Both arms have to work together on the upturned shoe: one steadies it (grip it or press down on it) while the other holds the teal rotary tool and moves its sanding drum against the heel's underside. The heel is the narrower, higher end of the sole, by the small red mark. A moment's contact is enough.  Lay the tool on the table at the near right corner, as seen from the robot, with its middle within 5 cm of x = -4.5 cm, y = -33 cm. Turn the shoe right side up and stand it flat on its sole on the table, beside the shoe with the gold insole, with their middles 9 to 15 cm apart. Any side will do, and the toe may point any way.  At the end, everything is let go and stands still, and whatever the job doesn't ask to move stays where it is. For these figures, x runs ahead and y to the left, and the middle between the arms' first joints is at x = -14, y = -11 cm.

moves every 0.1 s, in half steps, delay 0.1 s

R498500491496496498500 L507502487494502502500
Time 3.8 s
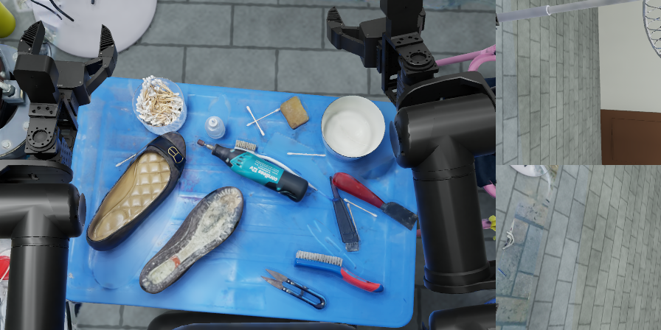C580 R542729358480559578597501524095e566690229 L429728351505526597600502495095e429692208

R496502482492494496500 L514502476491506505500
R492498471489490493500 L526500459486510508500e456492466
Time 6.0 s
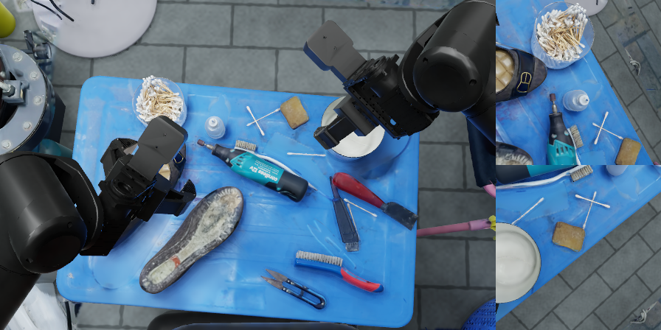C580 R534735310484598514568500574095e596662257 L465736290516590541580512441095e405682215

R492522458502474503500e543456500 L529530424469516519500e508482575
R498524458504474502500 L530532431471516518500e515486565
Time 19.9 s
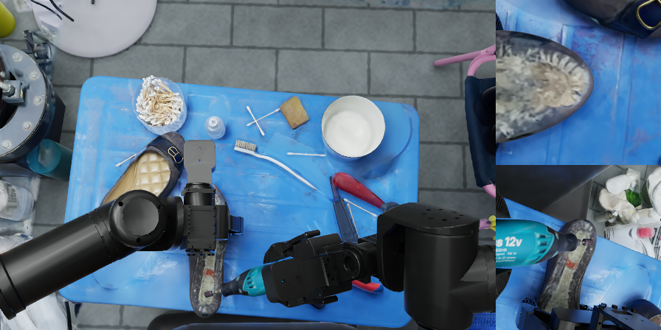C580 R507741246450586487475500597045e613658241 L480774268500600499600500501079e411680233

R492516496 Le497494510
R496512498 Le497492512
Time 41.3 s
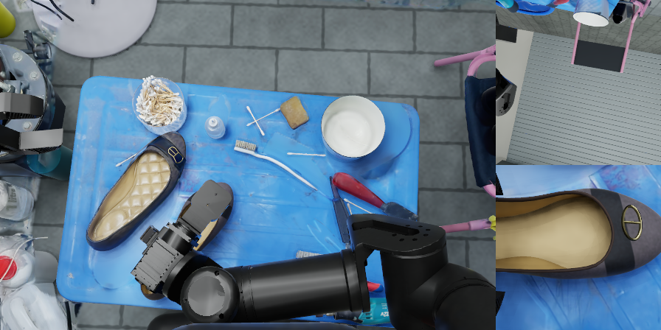C580 R467765255495600503580506441080e548684244 L438700299600504508503402517095e384646241

R505434504
R508434504
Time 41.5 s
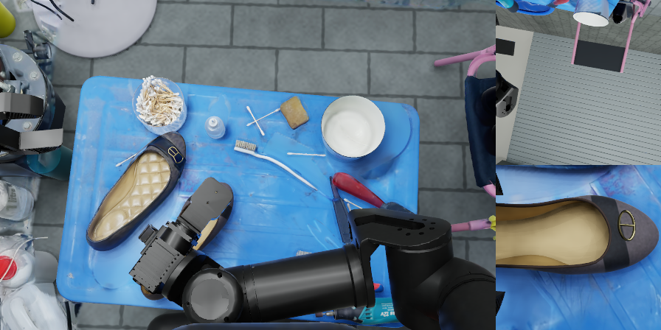C580 R468758255495600503580506441080e550683246 L438700299600504508503402517095e384646241

R510436503
R505462504e505482529
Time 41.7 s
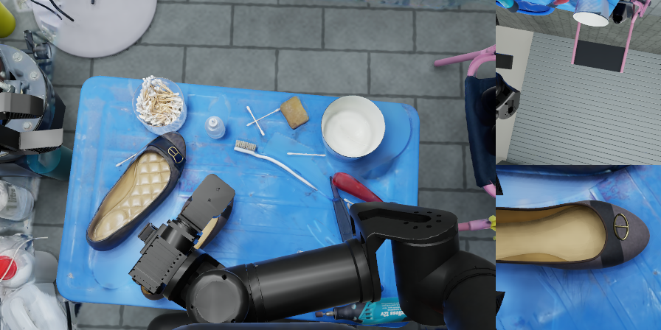C580 R469752255495600503580506441080e551682249 L438700299600504508503402517095e384646241

R500486503e499486521
hold
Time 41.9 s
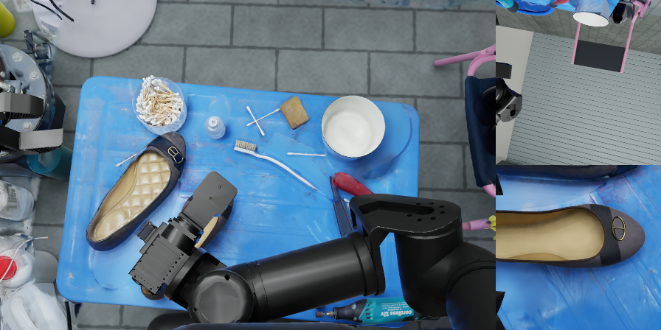C580 R469749256494600504580507441080e552681251 L438700299600504508503402517095e384646241

hold
hold
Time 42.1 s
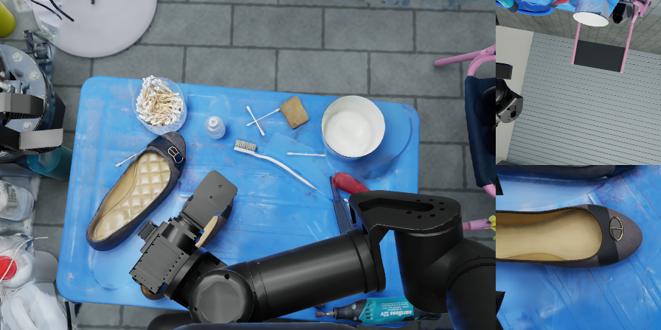C580 R469749256494600504580507441080e552680252 L438700299600504508503402517095e384646241

hold
hold
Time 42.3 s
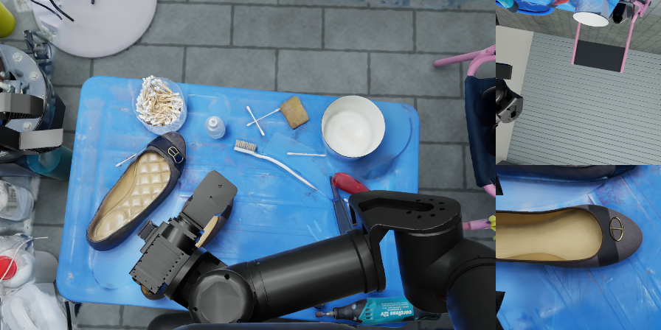C580 R469749256494600504581507441080e552680252 L438700299600504508503402517095e384646241

hold
hold
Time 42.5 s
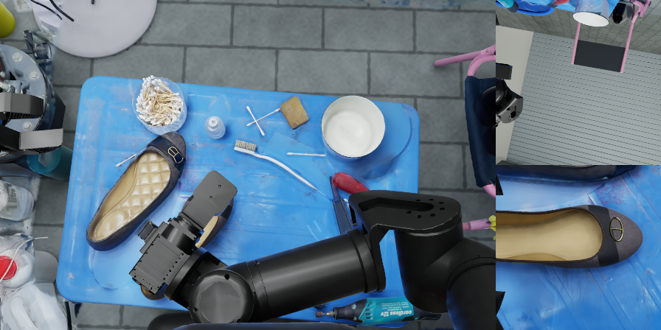C580 R469749256494600504581507441080e552680252 L438700299600504508503402517095e384646241

hold
hold
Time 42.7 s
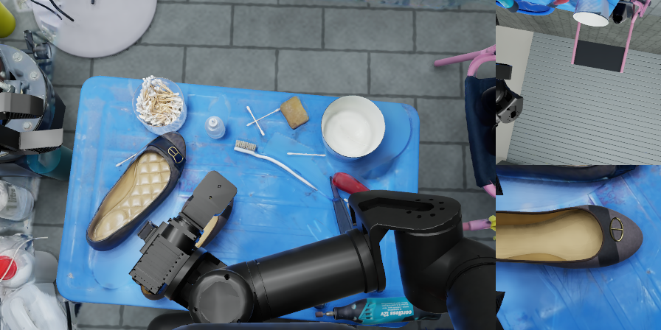C580 R469749256494600504581507441080e552680252 L438700299600504508503402517095e384646241

hold
hold
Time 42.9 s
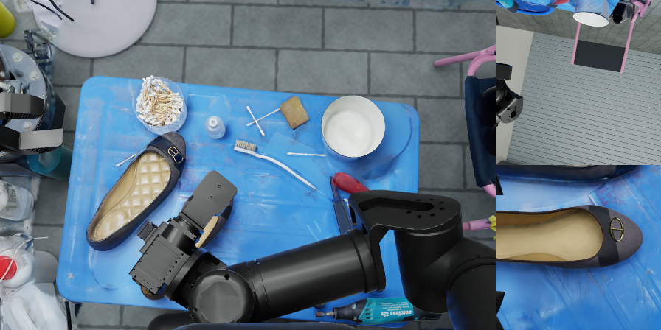C580 R469749256494600504581507441080e552680252 L438700299600504508503402517095e384646241

hold
hold
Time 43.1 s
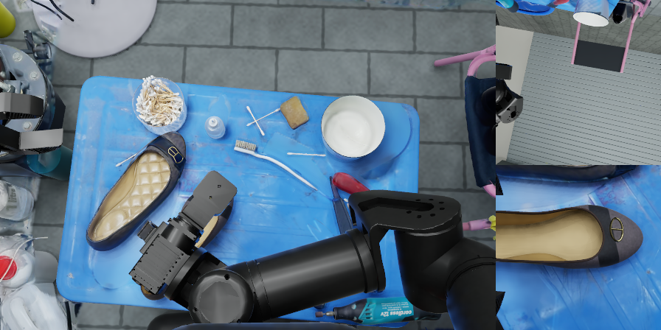C580 R469749256494600504581507441080e552680252 L438700299600504508503402517095e384646241

done
